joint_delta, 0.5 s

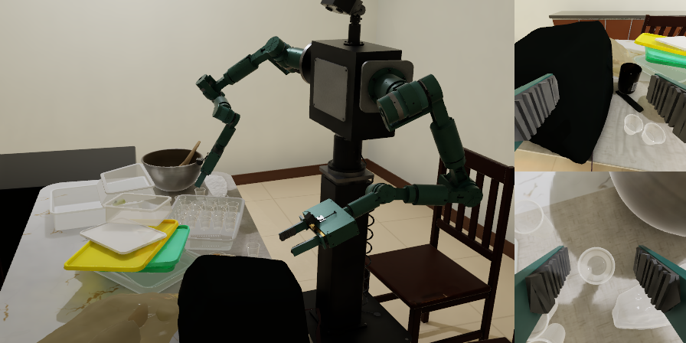R joints -53 47 20 -115 21 97 105, 393 -392 76, 44 -22 -87, -43 -90 1, 58. L joints 116 98 -90 -122 27 27 -23, 366 460 205, 94 -1 -34, -1 -100 0, 80. Camera 902 1676 888, -32 -88 -34, -94 34 0

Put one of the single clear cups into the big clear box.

R493511496518486485499499 L498497501496499506500500
